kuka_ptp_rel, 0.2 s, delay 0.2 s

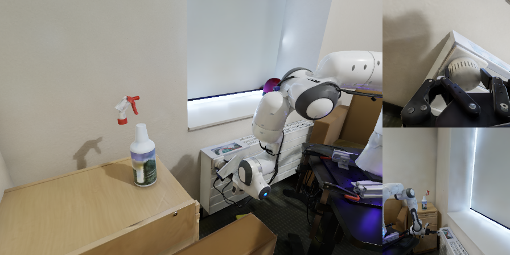R joints 13 86 -14 -91 -119 115 -28, 595 -214 -157, 63 -76 -17, -61 -62 50, 62. Camera 509 762 486, 24 -89 -39, -97 -26 0

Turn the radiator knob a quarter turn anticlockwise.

PTP_REL {A1 -0.27, A2 -0.08, A3 0.20, A4 -0.05, A5 -0.35, A6 -0.10, A7 0.61}
GRIP(88.2)
